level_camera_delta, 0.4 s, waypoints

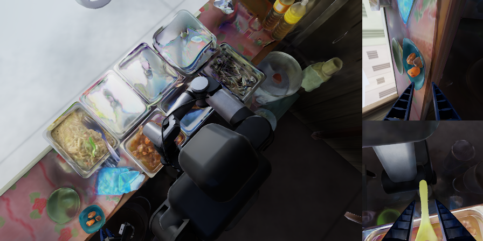R -26 934 -58, 25 86 -44, -78 -9 -62, 36. L -407 1003 -420, -70 55 45, 47 83 -30, 30. Camera 1049, 0 98 17, 100 0 0

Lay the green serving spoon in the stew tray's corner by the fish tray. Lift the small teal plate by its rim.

R510533487500500500499 L478519518500500500499
